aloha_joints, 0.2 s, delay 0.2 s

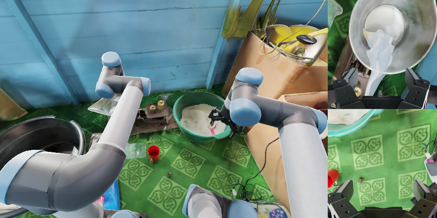R joints -204 -116 117 -88 -89 19, 326 -216 440, -4 3 -100, -68 -73 1, 85. L joints -189 -82 86 -111 -85 -130, 633 283 397, 29 5 -96, 81 52 27, 66. Camera -43 71 1008, 66 -4 -75, -4 -100 1
[-3.294, -1.427, 1.510, -1.936, -1.475, -2.269, 0.78, -3.559, -2.020, 2.037, -1.542, -1.558, 0.327, 1.00]

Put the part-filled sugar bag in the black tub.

[-3.289, -1.389, 1.560, -2.021, -1.476, -2.264, 0.78, -3.559, -2.020, 2.037, -1.542, -1.558, 0.327, 1.00]
